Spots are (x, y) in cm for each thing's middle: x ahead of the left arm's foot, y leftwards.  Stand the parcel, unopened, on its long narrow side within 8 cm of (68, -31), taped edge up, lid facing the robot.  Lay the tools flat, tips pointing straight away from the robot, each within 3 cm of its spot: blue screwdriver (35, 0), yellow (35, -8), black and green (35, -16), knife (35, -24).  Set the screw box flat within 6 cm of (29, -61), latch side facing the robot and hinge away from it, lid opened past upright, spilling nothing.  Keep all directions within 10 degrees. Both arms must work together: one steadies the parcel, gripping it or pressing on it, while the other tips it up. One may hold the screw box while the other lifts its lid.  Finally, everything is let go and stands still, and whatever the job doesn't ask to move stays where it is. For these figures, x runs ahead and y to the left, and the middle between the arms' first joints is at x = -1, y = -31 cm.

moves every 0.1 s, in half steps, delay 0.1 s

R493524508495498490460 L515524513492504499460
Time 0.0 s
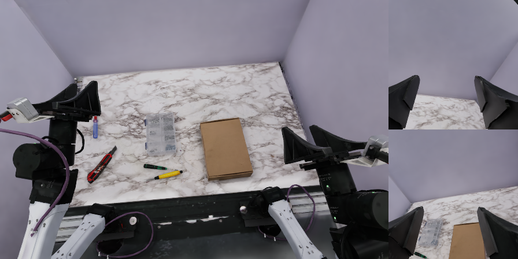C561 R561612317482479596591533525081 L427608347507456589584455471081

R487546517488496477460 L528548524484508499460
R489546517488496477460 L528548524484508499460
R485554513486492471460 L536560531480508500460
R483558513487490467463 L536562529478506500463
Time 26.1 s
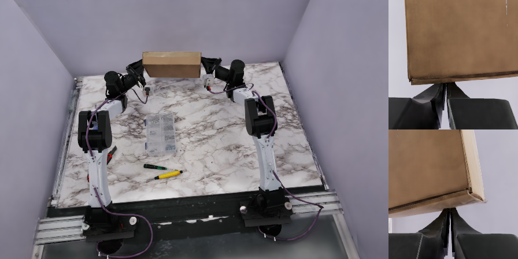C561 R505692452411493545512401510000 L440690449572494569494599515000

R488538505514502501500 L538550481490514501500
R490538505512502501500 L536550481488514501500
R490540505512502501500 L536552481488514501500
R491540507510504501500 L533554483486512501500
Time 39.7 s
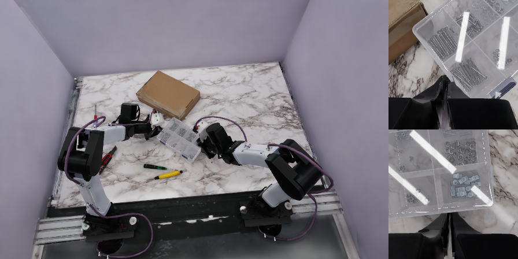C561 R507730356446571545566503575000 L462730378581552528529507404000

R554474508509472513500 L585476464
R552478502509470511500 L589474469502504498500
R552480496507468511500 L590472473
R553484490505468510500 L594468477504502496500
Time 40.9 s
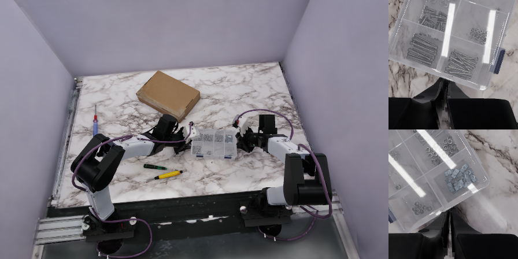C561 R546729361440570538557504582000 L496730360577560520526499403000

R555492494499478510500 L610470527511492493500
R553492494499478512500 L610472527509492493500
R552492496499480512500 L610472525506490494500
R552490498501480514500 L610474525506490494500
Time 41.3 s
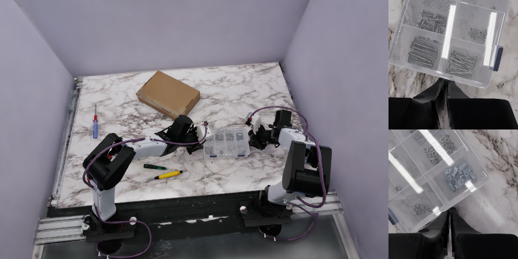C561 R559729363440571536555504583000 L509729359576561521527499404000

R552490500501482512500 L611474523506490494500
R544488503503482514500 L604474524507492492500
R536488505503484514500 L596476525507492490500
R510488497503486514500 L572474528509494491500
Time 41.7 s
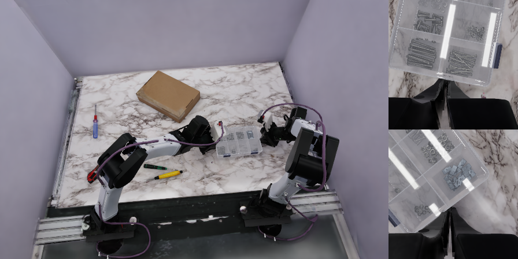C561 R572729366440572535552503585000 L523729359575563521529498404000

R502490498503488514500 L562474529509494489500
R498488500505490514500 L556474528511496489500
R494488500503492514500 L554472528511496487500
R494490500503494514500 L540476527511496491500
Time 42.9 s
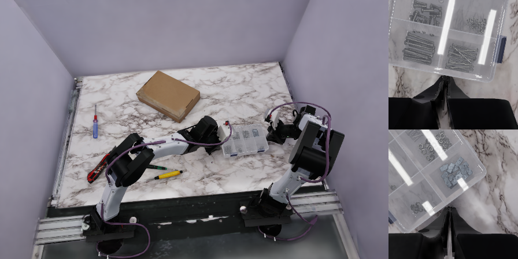C561 R578729369439572534548498588000 L526732359572566522532496406000

R492494497501498510500 L512476531510496495500
R492494497501498510500 L512476529510496495500
R490494497499498510500 L514474531512496495500
R490494497499498510500 L514474531513496493500
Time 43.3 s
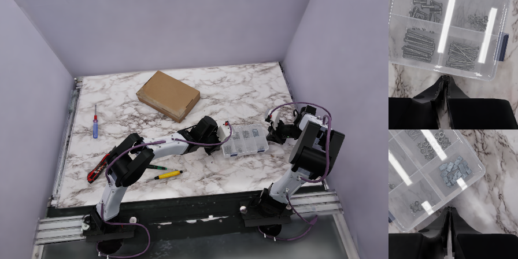C561 R579729369439572534548498588000 L526732358571567522533496406000

R490494499501498508500 L514474529511496493500
R492494499502500506500 L512476525511498493500
R494496500 L511484519508498495500
L507490513506500496500
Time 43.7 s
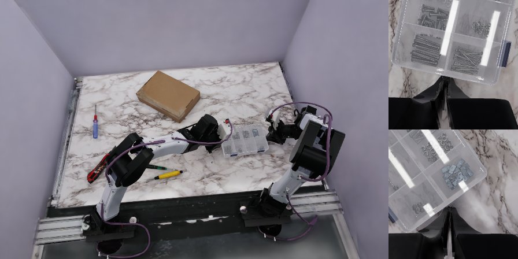C561 R578728369437570534547500588000 L527730361571566525535498406000

L506496506
hold
hold
L500504498
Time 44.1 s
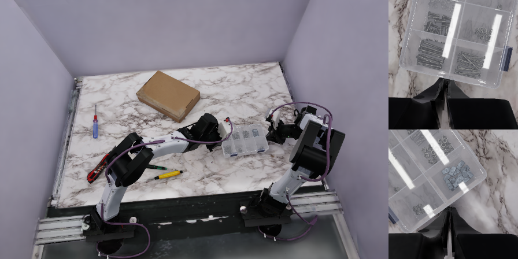C561 R578728369436569534547500588000 L528728362572564527535500406000

L500504498
L500504498
L500504498
L500504498
L500504498
L500504498
R500500496 L500504498
R512500497 L486504497
R526500500 L474504494
R532498502 L468502494
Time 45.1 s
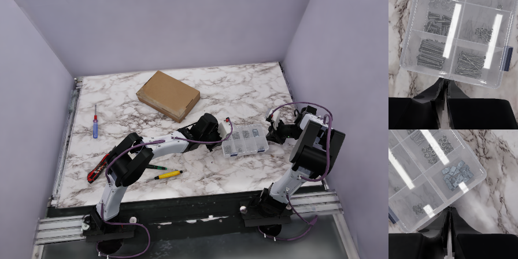C561 R578728368436569534548500588000 L528728363572564527535500406000

R533494509 L463500487
R523486510 L469480484
R513478507 L479460482
R508458505 L485422483
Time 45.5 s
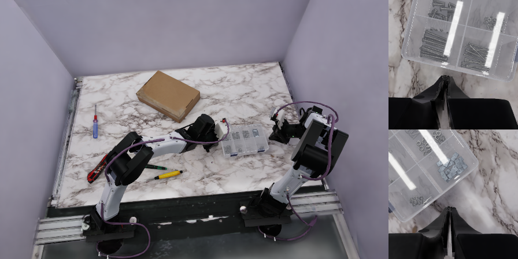C561 R582727369437569536549500587000 L524731364571565528536501407000

R506440504 L485398483
R499424510503490492500 L470392494496502496500
R489416511507486485500 L459388509496502494500
R467430515510482479500 L440412527497500492500
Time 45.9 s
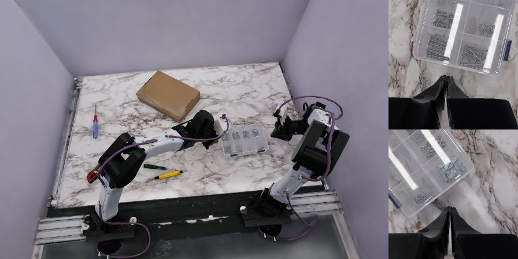C561 R582720370436569535548501587000 L523722364572563528536501407000

R448452518508478475500 L425436536497500492500
R436476521506478472500 L419458536497502492500
R438494525506482472500 L419470530497506492500
R444502530508488473500 L422478524497508492500
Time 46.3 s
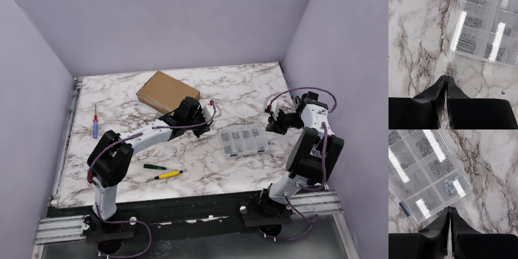C561 R573712372438572531537492592000 L513713375574559532540500408000

R445506532510490473500 L422480518497508492500
R445506534512492473500 L424482518497508490500
R447506538516494473500 L426478518499508488500
R447504538518494475500 L428474521501510488500
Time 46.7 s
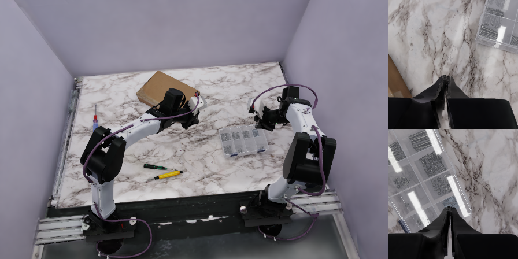C561 R562712375442577528527486595000 L500713384576557533541499409000

R447502542520496475500 L430474521503510488500
R446500544524496476500 L432476521503510488500
R444498546526498478500 L434480523503510486500
R442498544528498480500 L436482527505510486500
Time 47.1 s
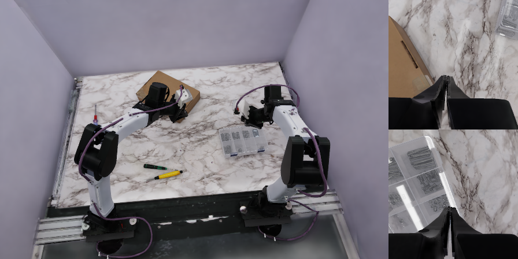C561 R551713378447580529519478596000 L488711392578552535542499409000

R442494546529498482500 L437486531505508486500
R440492544529500484500 L439492533505508486500
R440490544531500484500 L443496536503510488500
R438488543533500487500 L443498540503510488500
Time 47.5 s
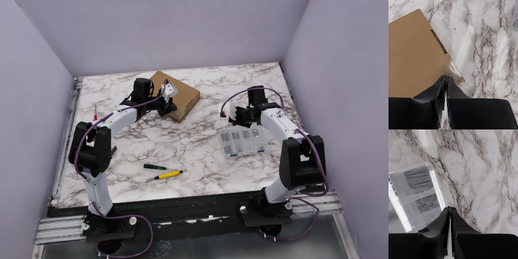C561 R540714381450580533512469594000 L476710400580546538543500410000

R436488543535500489500 L443494540505510488500
R434488543535502493500 L443494536505508488500
R434488545535502495500 L443496534503508488500
R432488547534502497500 L443496536505508486500
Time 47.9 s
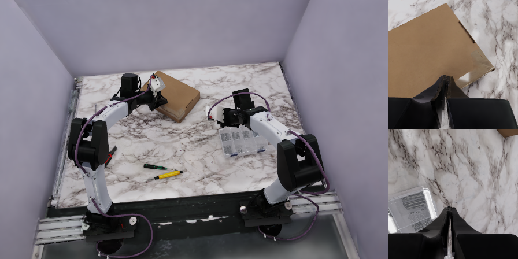C561 R529714383451578539506458591000 L464710409581541541544503410000

R430492547534504499500 L443496538505508486500
R428500545532504500500 L441498538505508486500
R429504543532504502500 L441496538505508488500
R428500545532504504500 L443494538507508488500
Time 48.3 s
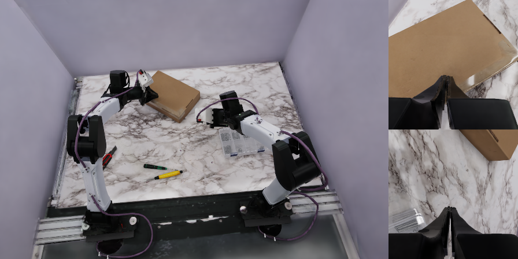C561 R518713385449573546502448585000 L453710418582535544545505411000

R426494546534504507500 L443494536507508488500
R424490546535504509500 L443498536505508488500
R420488544535504513500 L443500536505508488500
R427488542533504515500 L447506532505508488500
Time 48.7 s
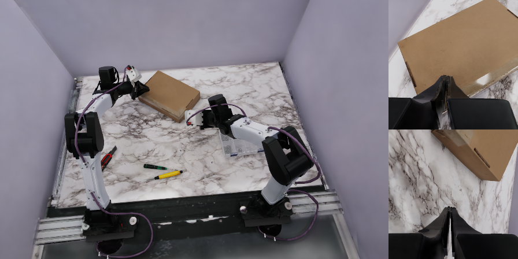C561 R507715388446567551501439580000 L441709428583529547546510412000

R435486539529504514500 L456510523503508490500
R445484538527506514500 L467512515501508490500
R461482533521506512500 L486506505499508492500
R464480529521506510500 L490504501498508494500
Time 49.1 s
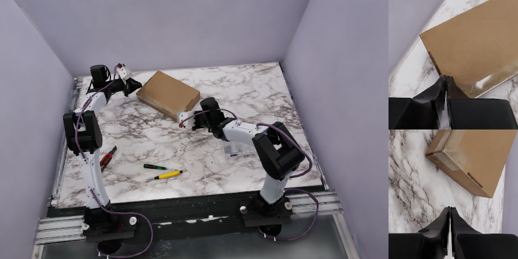C561 R498716391442560555502433575000 L432711434583525549547513413000

R468480530519506510500 L492500501498508494500
R466480527519506510500 L490500503498508494500
R466484525517506509500 L488506499496506494500
R470480526517506509500 L488512495494506494500
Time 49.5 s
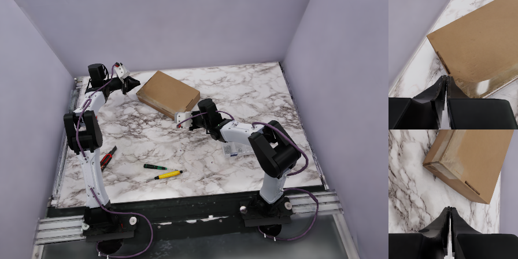C561 R495716391440556556503431572000 L430711437584522549547516413000

R470478528517506509500 L490512495492506493500
R472476528517506511500 L492508497494506494500
R470476528517506511500 L494506498494506494500
R472476526515508509500 L497506492492506493500
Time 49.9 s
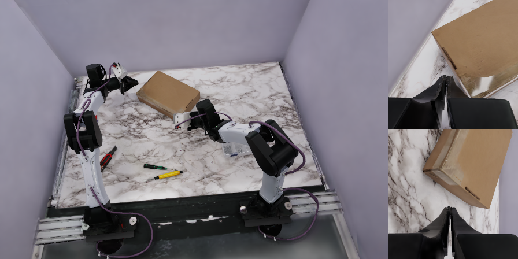C561 R492716392438554557504430571000 L427712439584521550547517413000

R476474524515508509500 L501504490492506493500
R480474525515508507500 L505504486492506495500
R484472527515508507500 L507504487492506495500
R486474525513508507500 L507502487492506495500
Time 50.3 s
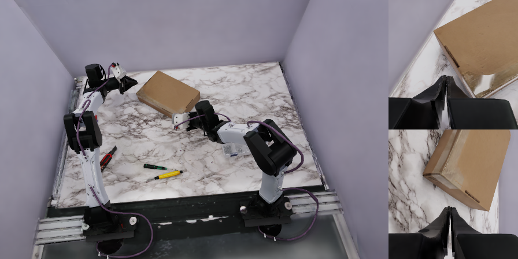C561 R491716392437553557504429571000 L426712440584520550547517413000

R486476525513508507500 L507504487490506495500
R486476523512506507500 L507504487490504495500
R486476519510504505500 L505506488490502495500
R491478515508502505500 L503510490492502497500
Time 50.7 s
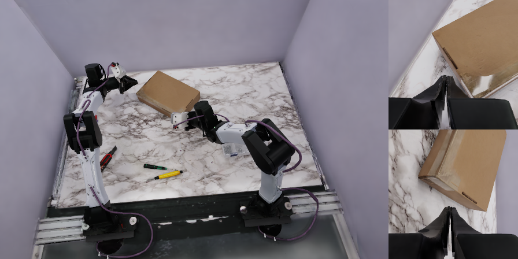C561 R490716394438551560507427568000 L426711439586520548545516412000

R495484508506502502500 L501508492494500498500
L500508494494500500500
R502504496 L500506498
R502506496 L500506498
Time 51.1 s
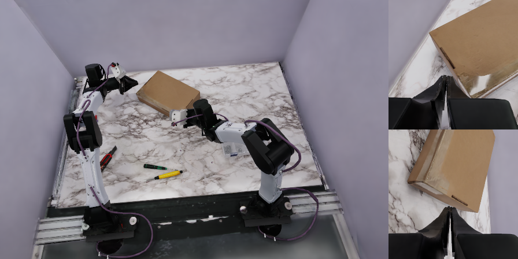C561 R489713396438547563509425565000 L427712438586520547545514412000

R502506496
R502506496
R502506496
R502506496
R502506496
R502506496
R502506496
R500526500 L500520504502498498500
R498546502 L502538506
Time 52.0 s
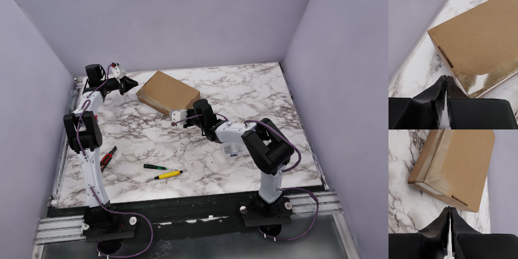C561 R489713396438547563509425565000 L427712438586521546545512411000

R498566506496500500500 L503558508502496496500
R498576506 L506576506498496494500
R497572508 L508582505496496494500
R497566508 L510576507498496494500
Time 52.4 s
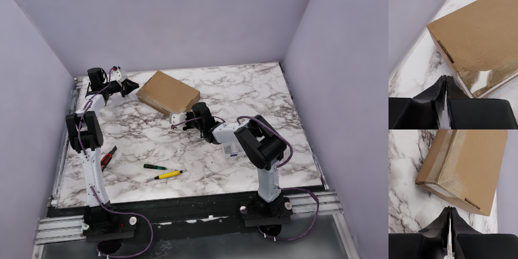C561 R488722396439550562508426567000 L427719439586519547546513412000

R489538513 L516544501502496496500
R485514515 L523518494
R479492516504500506500 L527500488502498498500
R472474522507500509500 L535488489502500498500
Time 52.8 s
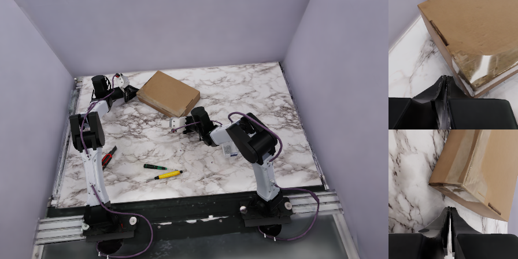C561 R488730397440552561507427568000 L427729438586518548547509412000

R468468522509498511500 L537472493504502498500
R473472516507498509500 L535464495506504498500
R481480511506498506500 L526458498506504498500
R485484509506500506500 L522458498506502498500
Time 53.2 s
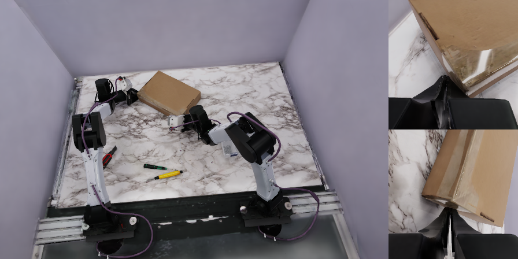C561 R485728398438549562508426567000 L430732436586518547546507412000

R485484509506500506500 L522460498506502498500
R485482511506500506500 L522460498506502498500
R485482511506498506500 L522458498506504498500
R485482511506498506500 L522458498506504500500
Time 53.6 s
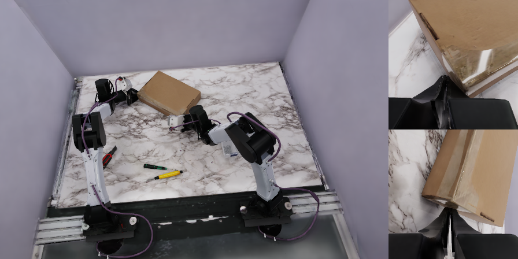C561 R485728398439549562509426567000 L430732436586517547547508412000

R485484509506498506500 L522460498504504500500
R487484509506498506500 L522462498504504498500
R486480505504492506500 L536472477502512498500
R486478499503484508500 L546490455498520500500
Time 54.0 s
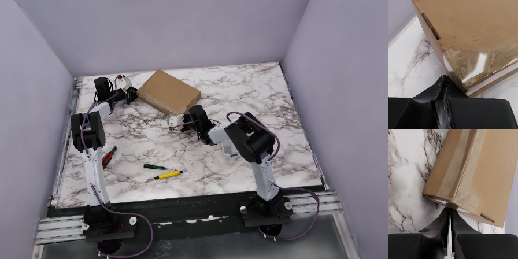C561 R485729399439549562509426567000 L430728437585517550549510413000

R494478498503476508500 L547508437502524506500
R504478494501468508500 L550520424505530510500
R517480493502460506500 L557528406511534519500
R525482488502454504500 L564532393514538523500
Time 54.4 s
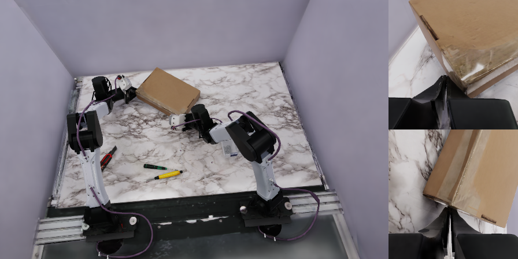C561 R486729400436549559508428569000 L429724434583520551548521415000

R523480482504456504500 L566532399512536521500
R514480475504458504500 L567528417515534519500
R501478464502456504500 L561524435515530517500
R495476460502456504500 L557526438513528515500
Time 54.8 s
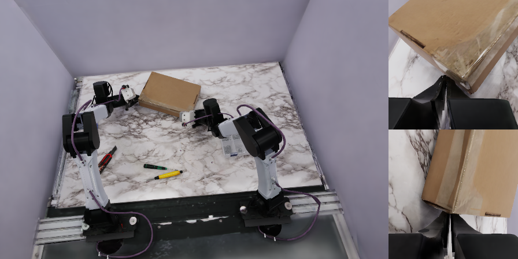C561 R495730404431550553502428570000 L432724423584527547537535414000

R495476460500458504500 L557528438511526515500
R497476462500460506500 L559526440511526515500
R497476464498460506500 L556522444513524515500
R495476463498460506500 L556520446515524515500
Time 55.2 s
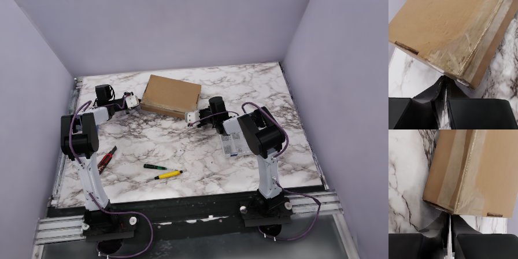C561 R499731404428550547496429570000 L434725418584532545528546416000

R501476466496456506500 L559518438520524522500
R504474468495452508500 L561518433528526528500
R506472472495450508500 L564516427533526535500
R504472472497448510500 L564512431537526537500
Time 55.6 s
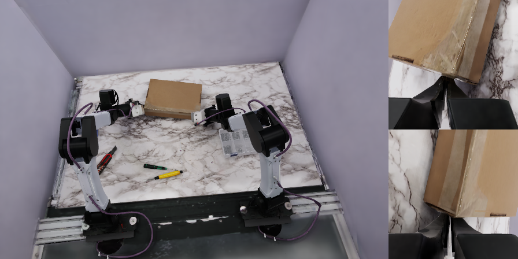C561 R505732405425553540489431571000 L439725409582538543516556419000

R491474467499448510500 L553510442537524535500
R481480460497448512500 L542506455538522531500
R471492454497452512500 L535504469534520523500
R468500449495456512500 L530500478529518516500
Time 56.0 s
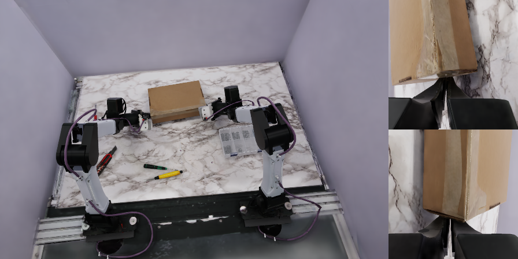C561 R510727411422552535482427566000 L446726398579546541500567425000

R472504448491464509500 L514500495523512512500
R476504448489470509500 L503498510519508510500
R478504450487474509500 L495498518517504507500
R482506450487478509500 L488498521515502507500
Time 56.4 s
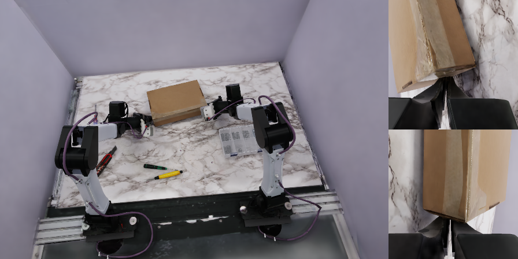C561 R511727412421552532477426563000 L447727395577549541493570429000

R487508455487480509500 L484500521513502507500
R491508457487482509500 L480500523513500507500
R495508460487484507500 L476502524513498507500
R495510460487486507500 L476502522512498507500
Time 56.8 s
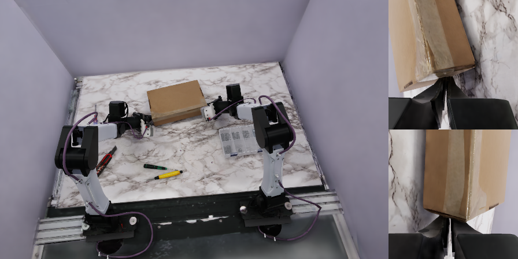C561 R511727411420552531476425562000 L447726395577549542492572431000

R495510460485486507500 L476502522512498507500
R493510459485486507500 L478502520510498507500
R493510459485486507500 L478504520508496505500
R493510461485486507500 L478504520508496505500
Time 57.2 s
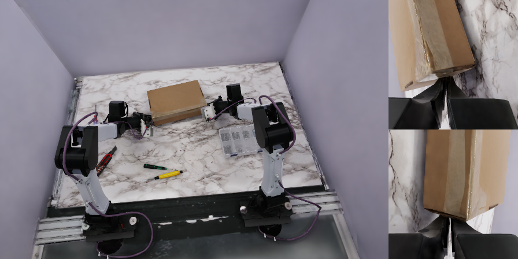C561 R511727411420551531476425562000 L447726396576549542491573432000

R495510461487486507500 L478504520508496505500
R495510463488488505500 L481504519508498505500
R496508472490492503500 L485506515506498504500
R500508478492496501500 L491508511
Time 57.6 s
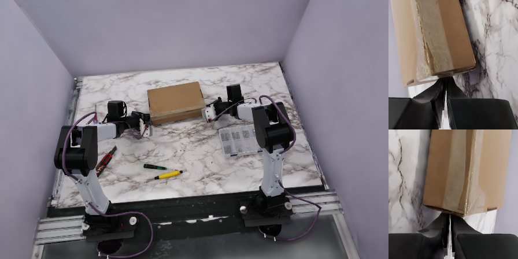C561 R510727409417550526475426563000 L445726397575549544491575434000

R503508486494498500500 L495508508
R505506490 L500508506
R504506494 L502508504
R504504496 L502506504
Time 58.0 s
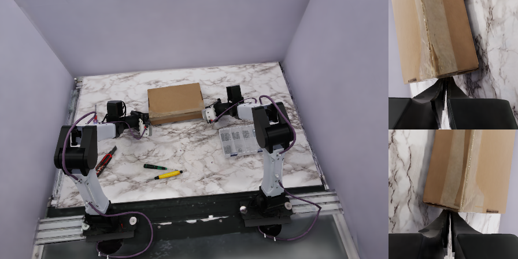C561 R509728407416550522474428565000 L444726398574549546490575435000

hold
hold
R502498502
R502496504
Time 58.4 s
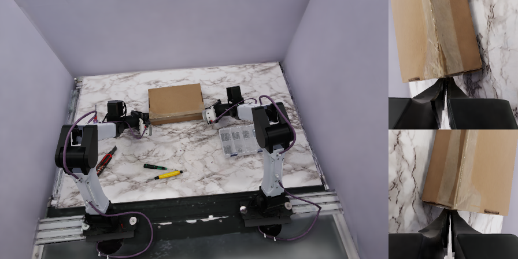C561 R509729406416551521474429565000 L444727398574549546490575435000

R502496504
R502494506
R502494506
R502496504
